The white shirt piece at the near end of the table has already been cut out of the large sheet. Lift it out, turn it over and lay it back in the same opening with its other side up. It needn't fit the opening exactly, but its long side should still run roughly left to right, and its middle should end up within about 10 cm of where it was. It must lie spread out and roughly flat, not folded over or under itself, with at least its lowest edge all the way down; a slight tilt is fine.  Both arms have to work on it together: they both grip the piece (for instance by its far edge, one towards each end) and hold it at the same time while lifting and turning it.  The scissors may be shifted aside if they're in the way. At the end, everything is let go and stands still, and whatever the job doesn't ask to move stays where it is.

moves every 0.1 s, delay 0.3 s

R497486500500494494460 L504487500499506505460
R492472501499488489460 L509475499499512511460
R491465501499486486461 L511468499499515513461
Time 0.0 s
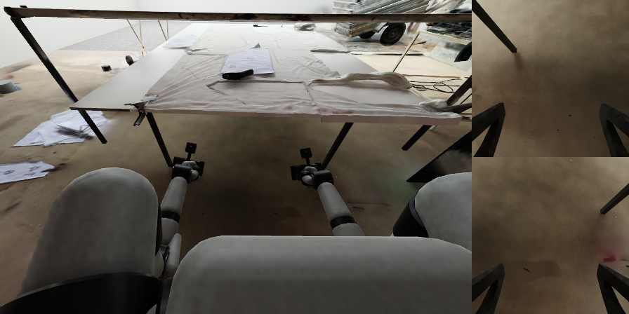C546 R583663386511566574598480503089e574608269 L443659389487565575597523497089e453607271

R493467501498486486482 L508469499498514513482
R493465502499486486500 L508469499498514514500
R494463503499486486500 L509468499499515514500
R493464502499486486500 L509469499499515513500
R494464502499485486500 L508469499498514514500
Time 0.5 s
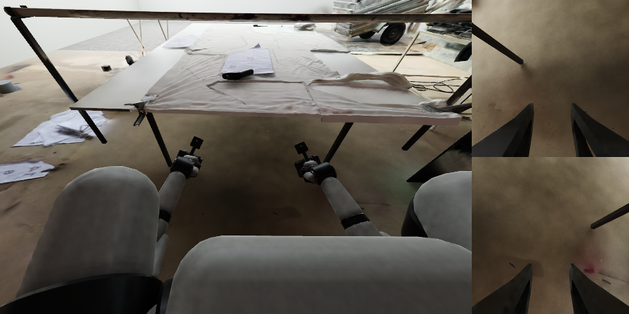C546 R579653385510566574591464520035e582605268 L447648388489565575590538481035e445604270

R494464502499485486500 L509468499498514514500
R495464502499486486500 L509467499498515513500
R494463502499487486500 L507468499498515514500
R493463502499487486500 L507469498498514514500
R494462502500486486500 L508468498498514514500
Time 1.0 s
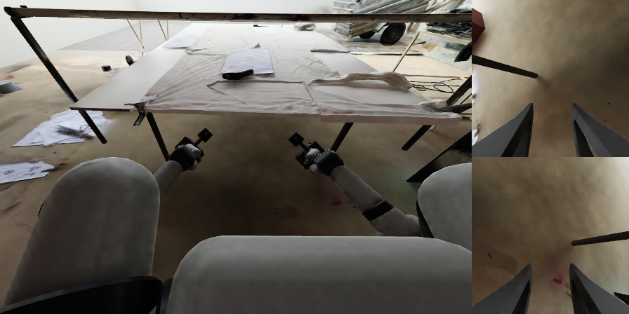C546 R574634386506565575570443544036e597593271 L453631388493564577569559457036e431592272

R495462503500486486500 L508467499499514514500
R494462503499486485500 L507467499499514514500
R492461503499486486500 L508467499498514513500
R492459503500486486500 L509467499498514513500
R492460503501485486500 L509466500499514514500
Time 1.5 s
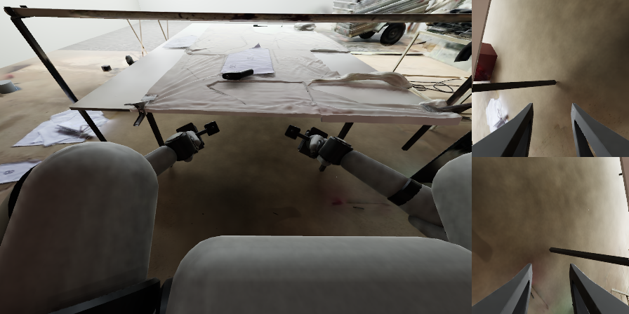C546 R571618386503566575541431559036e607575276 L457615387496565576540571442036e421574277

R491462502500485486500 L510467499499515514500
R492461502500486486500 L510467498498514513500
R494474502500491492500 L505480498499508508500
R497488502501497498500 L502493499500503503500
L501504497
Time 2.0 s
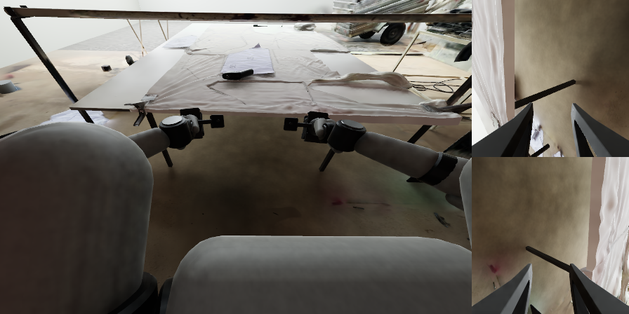C546 R567601386501567574507426567036e612557279 L462599387499566575507575434036e416557280

R498501499 L501505497
L500505497
L500505497
L500504497
L501502498
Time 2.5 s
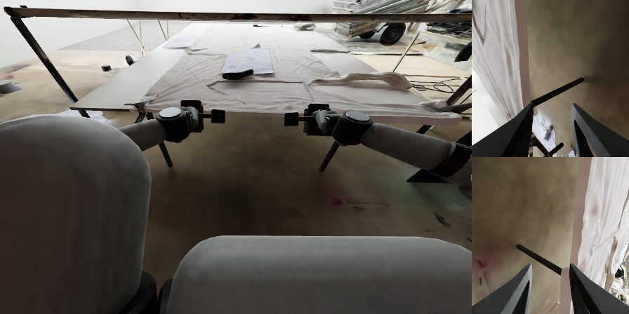C546 R566595387501566575501425566036e613552279 L463594388500565576500576435036e415552280

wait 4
B505499500
B510498500
B514497500
B518497500
B519496500
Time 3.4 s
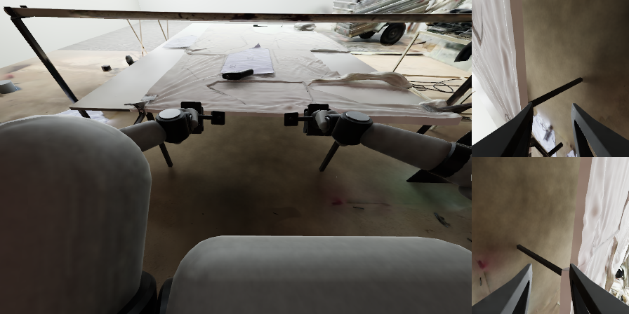C546 R566595387500566575501425566036e613552279 L463595387500566575500575434036e415552280

B519496500
B519496500
B519496500
B519496500
B519496500
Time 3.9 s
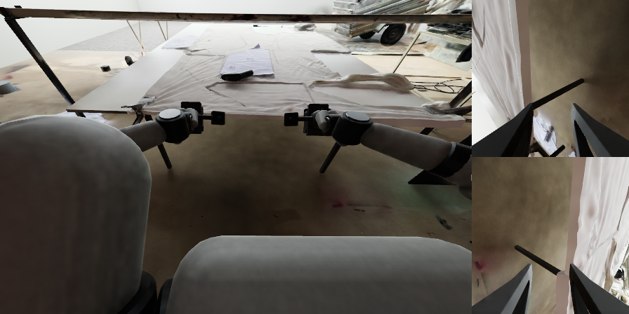C546 R566591385501566575501425566036e613548277 L463590387500566575499575434036e415548279

B519496500
B519496500
B519496500
B519496500
B519496500
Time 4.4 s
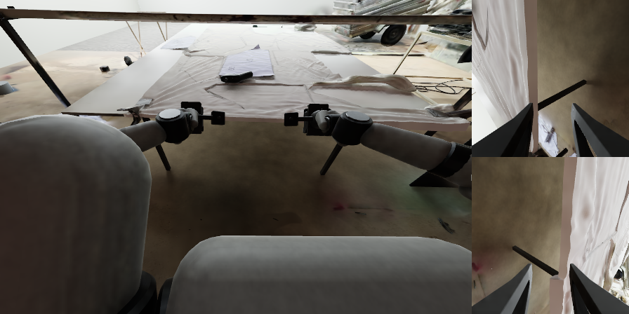C546 R572594384501566575501425566036e618551276 L469593386500566575499575434036e421551278

B519496500
B519496500
B519496500
B519496500
B519496500
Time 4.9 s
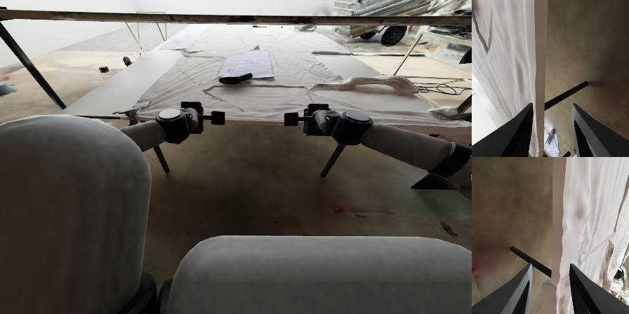C546 R566592381500566575501425566036e613549274 L463591382500566575499575434036e415549275

B519496500
B519496500
B519496500
B519496500
B520496500
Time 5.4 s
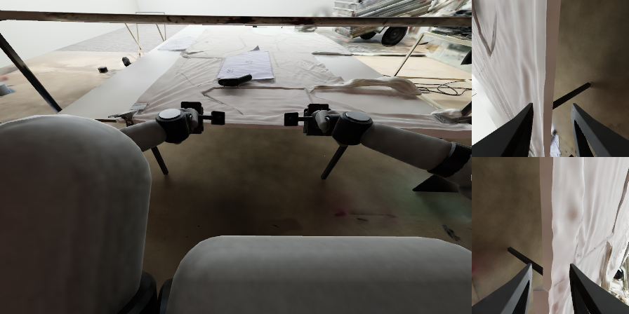C546 R567589384500566575501425566036e614546276 L464588384500566575500575434036e416546277

B520496500
B520496500
B519496500
B519496500
B519496500
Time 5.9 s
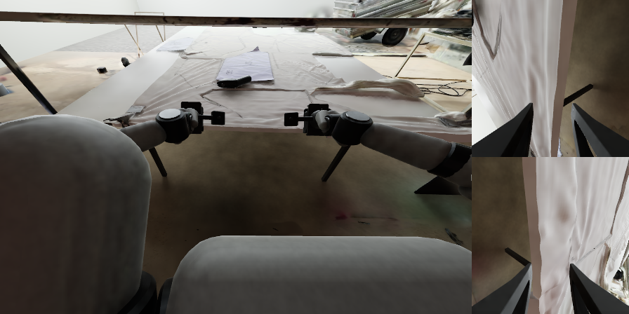C546 R567588386500566575501425566036e614545279 L464587387500566575499575434036e417545280

B519496500
B519496500
B519496500
B519496500
B519496500
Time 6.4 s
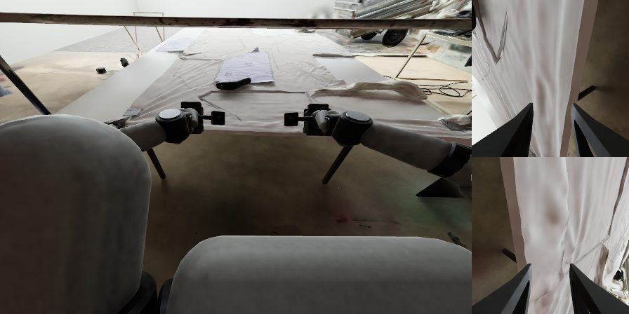C546 R570597382500566575501425566036e617554275 L467596383500566575499575434036e419554276

B519496500
B519496500
B519496500
B519496500
B519496500
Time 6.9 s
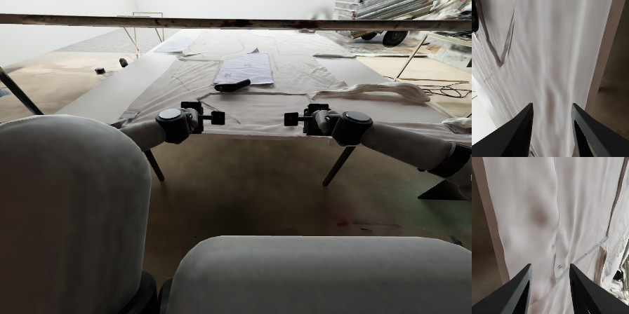C546 R565590384500566575500425566036e613547277 L462590384500566575500575434036e415547277

B519496500
B519496500
B519496500
B519496500
B519496500
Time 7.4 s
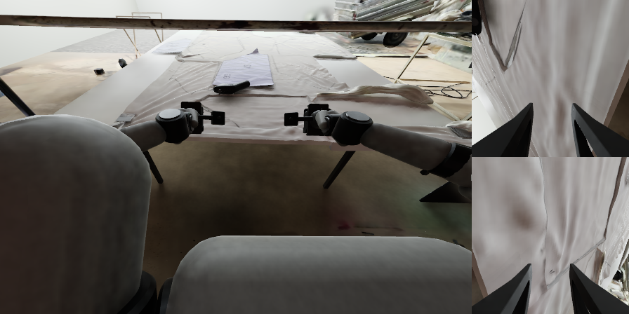C547 R568590381500566575500425566036e616547274 L465590382500566575500575434036e418547274

B519496500
B519496500
B519496500
B519496500
B520496500
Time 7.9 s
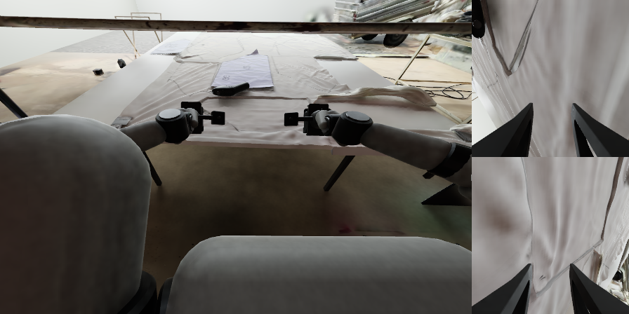C546 R566592381500566575501425566036e613549274 L463591382500566575500575434036e415549274

B520496500
B520496500
B519496500
B519496500
B519496500
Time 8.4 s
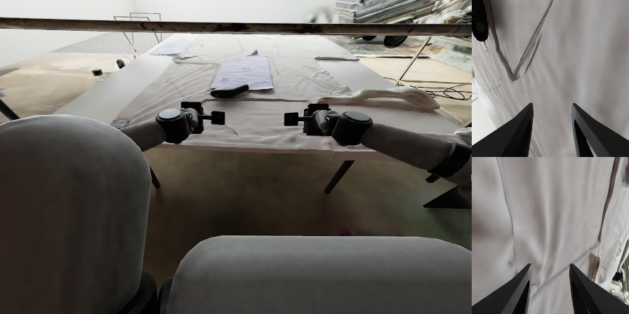C546 R568591386501566575501425566036e615548278 L465590387500566575499575434036e417548279

B519496500
B519496499
B519496500
B519496500
B519496500
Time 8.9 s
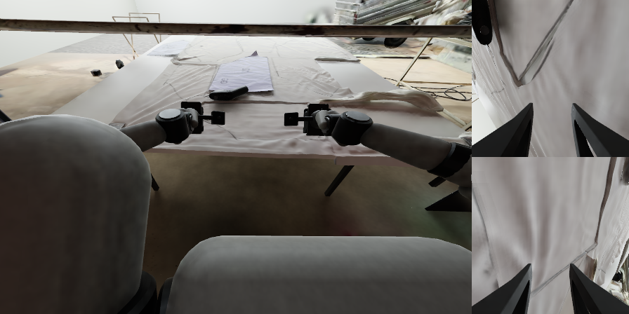C546 R568588382500566575500425566036e615545274 L465588382499566575500575434036e418545274

B519496500
B519496500
B519496500
B519496500
B519496500
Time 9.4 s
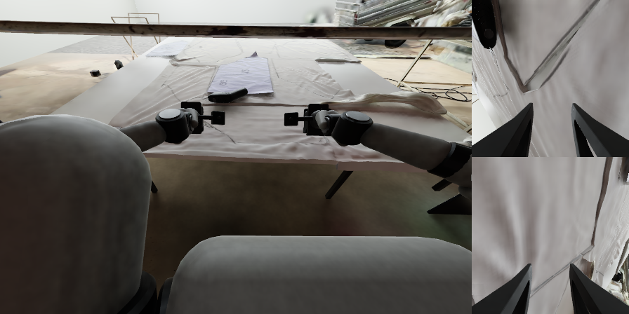C546 R569591383500566575500425566036e617548275 L466590383500566575500575434036e419548275

B519496500
B519496500
B519496500
B519496500
B519496500
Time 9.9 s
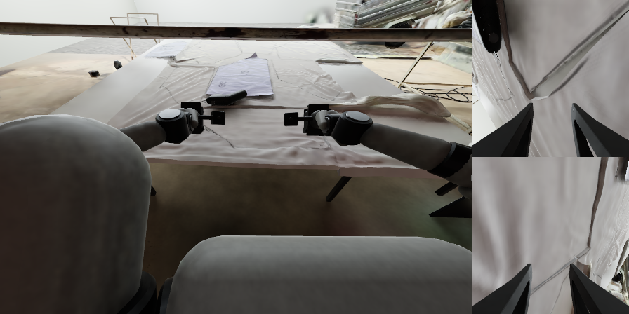C546 R568592384500566575501425566036e616549277 L466591385500566575500575434036e418549278

B519496500
B519496500
B519496500
B520496500
B520496500
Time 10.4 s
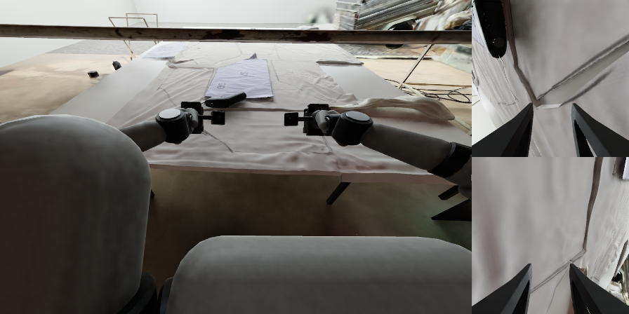C546 R569591384500566575501425566036e616548276 L466590385500566575499575434036e418548278

B520496500
B519496500
B519496500
B519496500
B519496500
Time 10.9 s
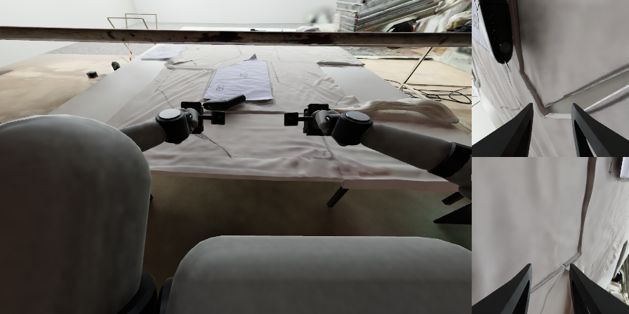C546 R569591382500566575501425566036e616548275 L466590383500566575499575434036e419548275

B519496500
B519496500
B519496500
B519496500
B519496500
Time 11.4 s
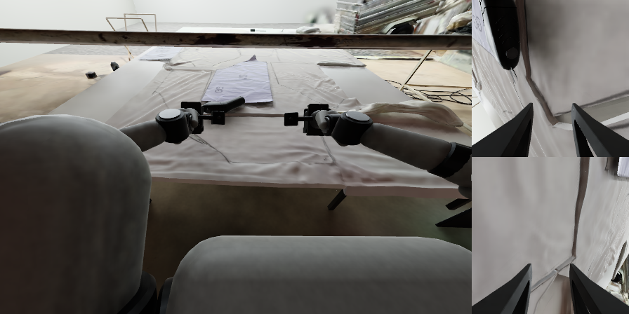C546 R566592384501566575501425566036e613549276 L463591385500566575499575434036e415549277

B519496500
B519496500
B519496500
B519496500
B519496500
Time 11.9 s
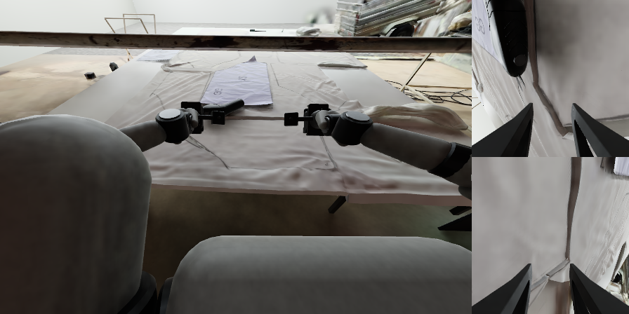C546 R570589382500566575501425566036e617546275 L467588383500566575499575434036e420546276

B519496500
B519496500
B519496500
B514497500
B510498500
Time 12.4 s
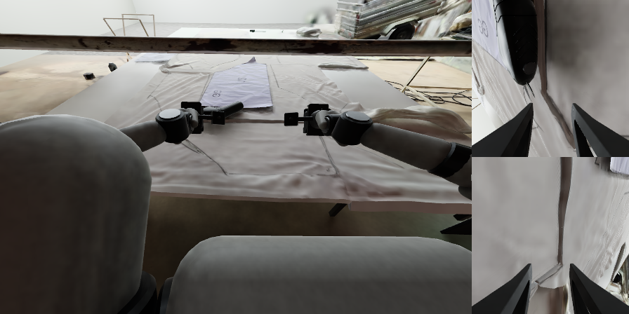C546 R568593383501566575501425566036e615550275 L465592384500566575499575434036e417550277

B505499500
hold
hold
hold
B497499500
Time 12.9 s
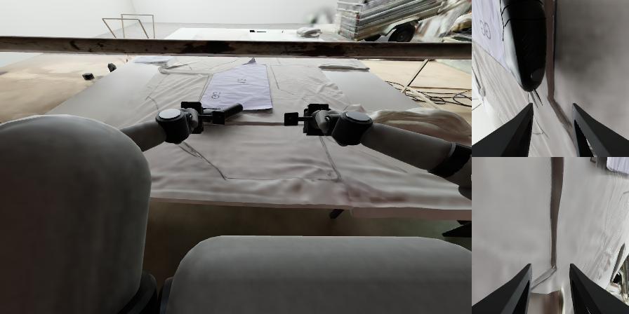C546 R568591381501566575502425566036e613548273 L465590383501566575499575434036e416548277

B492499500
B488499500
B484499500
B482499500
B481499500
B486499500
B491499500
hold
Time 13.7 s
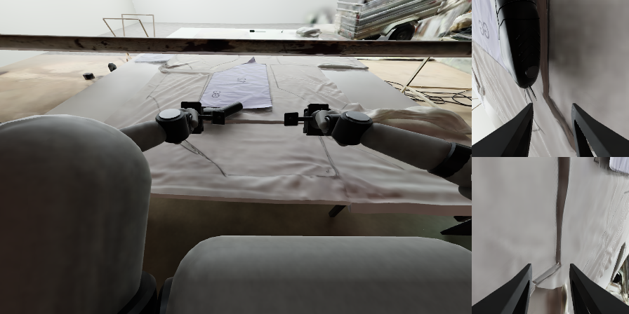C546 R568590382501566575501425566036e615547274 L465590383500566575499575434036e417547276

hold
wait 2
R501503508493500499500 L499503507493500500500
R501506516486499499500 L498505514486500500500
R499500522484499500500 L498502520484499499500
R496496522485499500500 L502498520485500499500
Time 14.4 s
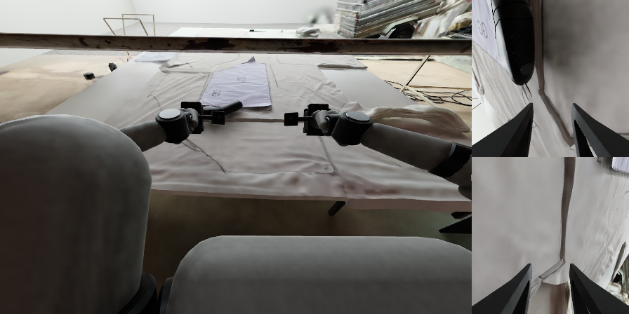C546 R569594382501568573501427568036e614550276 L465593384500568574499574432036e418549277

R495498522485499500500 L502500520484500499500
R496499521485499500500 L501500520484500499500
R496496514492499500500 L503497513492500499500
R496494514494499501500 L504496511493500500500
R497498513491498500500 L502500511490500500500
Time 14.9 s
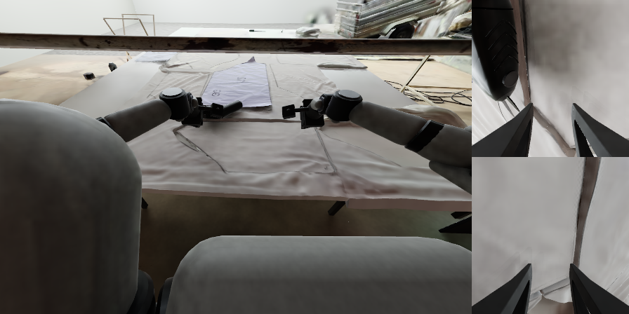C546 R570599391501587549501451587036e607548286 L463598391500587549500549413036e425548287

R499498514491499500500 L500500513491500500500
R495494510495499500500 L503496509496501500500
R496494509496499500500 L502496507496500500500
R498496508495499500500 L500498507495500500500
R500497509495500500500 L499498508495500500500
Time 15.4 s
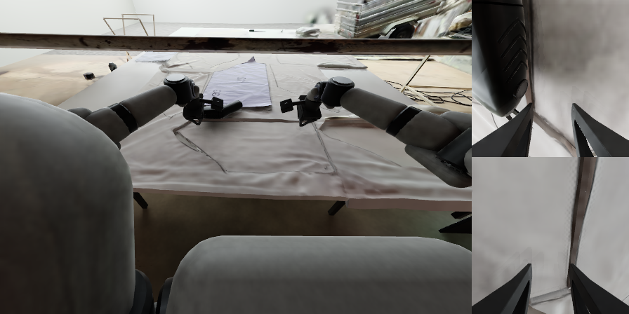C546 R569600396500594534500466594036e599547294 L463599396500594535501535406036e433547295

R498496509495499500500 L501498508495500500500
R497496509495499500500 L501498508494500500500
R497496508497499500500 L502497507496500500500
R497495505 L503497504
R498496502 L503498502
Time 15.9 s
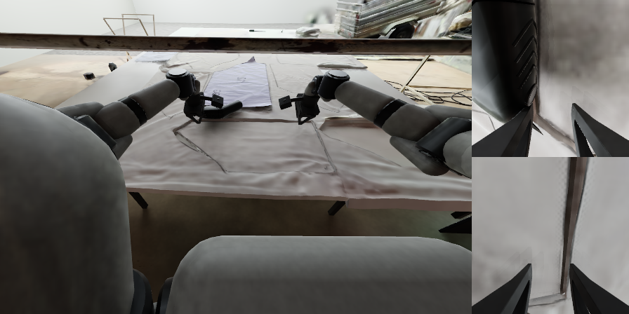C546 R570601399500597525500475597036e593546299 L463600399500597526501526404036e438546299

R500495501 L502498501
R500495501 L502498501
R500496501 L502498501
R500496502 L502498501
R500496502 L502498501
R501498501
hold
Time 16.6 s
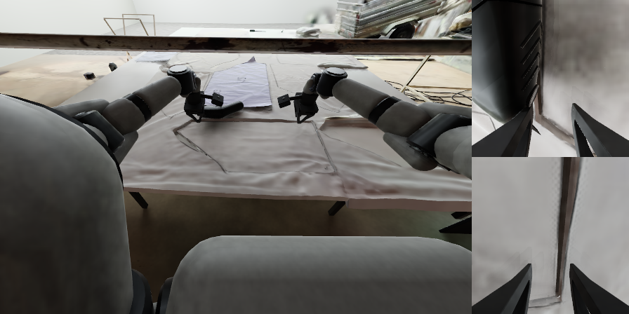C546 R569601401500597522499478597036e590546301 L463600400500597523501523403036e441546301

hold
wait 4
R500502500499501500500 L499501506
R500503501 L499503510499501500500
R498503501 L500504509
R498501501 L502504504
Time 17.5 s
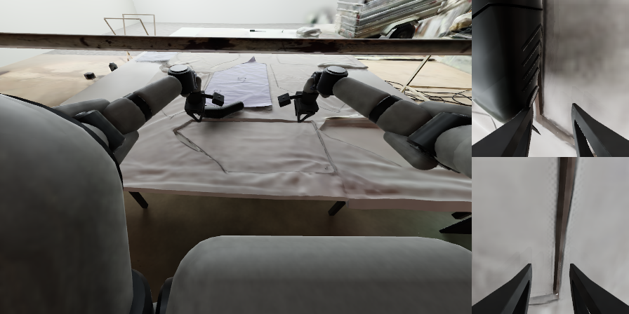C545 R567597404500597522498478597036e590542304 L461596402500597523502523403036e441542302

R499502501 L503504503
R500503501499501500500 L502505505
R499503501 L501505506
R499503501 L502506506498501500500
R499502501e497494502 L502505504e512494506
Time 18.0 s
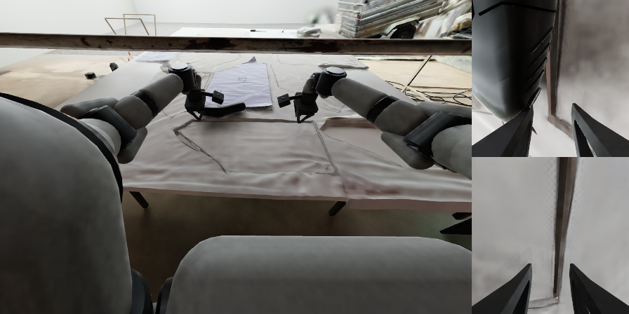C545 R567598404500598522499478598036e589543304 L461596406500597522501522403036e445542305

Re497494501 L503504501
R498499501 L503502500
R498498502 L502502500
R497499501 L502502500
R498500501 L501502500
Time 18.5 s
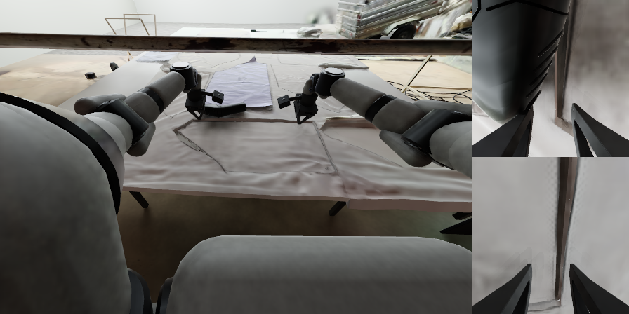C545 R568599404501598520500480598036e587542305 L461597408499598520501520402036e450541307

L501502500
hold
hold
hold
hold
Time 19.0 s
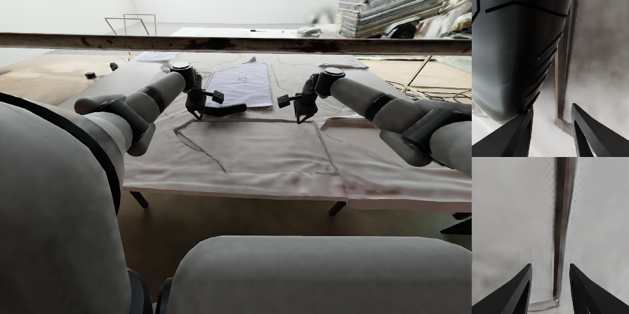C545 R568599405500598521499479598036e587542305 L461598408500598521501521402036e450541307

R499504500 L500506496
R498507500 L500509494
R498509499 L498510493
R499508499 L496507495
R500510498 L496506495
R500510498 L495505495
R500511498 L494506495
R500511498 L494507495
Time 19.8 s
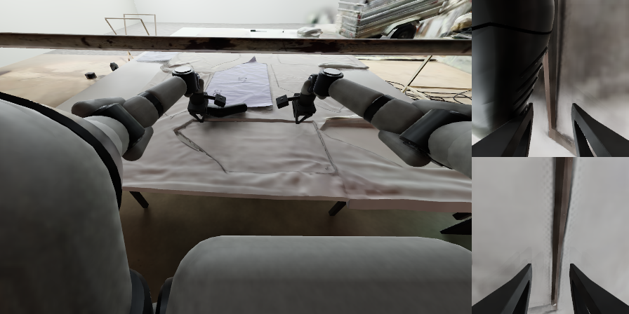C545 R566599405500598522499478598036e587542305 L463600407501598521499521402036e448542306

R500511498 L494507495
R501510498 L494506495
R501509498 L494506496
R501509498 L495505497
R502509498 L495505497
